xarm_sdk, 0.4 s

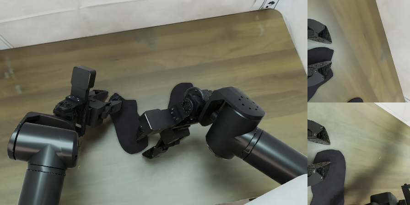R 394 57 27, -5 57 -82, 97 21 9, 38. L 561 121 26, 56 -44 -70, -55 -83 9, 38. Camera 156 65 880, 39 -7 -92, -17 -99 0
right.set_servo_cartesian([394.2, 56.9, 27.2, 173.8, -34.6, 105.9])
right.set_gripper_position(347)
left.set_servo_cartesian([560.8, 120.9, 25.6, 172.8, -44.8, -28.3])
left.set_gripper_position(353)

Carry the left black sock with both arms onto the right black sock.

right.set_servo_cartesian([393.6, 59.3, 14.5, 173.9, -34.7, 106.0])
left.set_servo_cartesian([559.4, 122.0, 11.6, 172.7, -44.7, -28.4])
left.set_gripper_position(347)
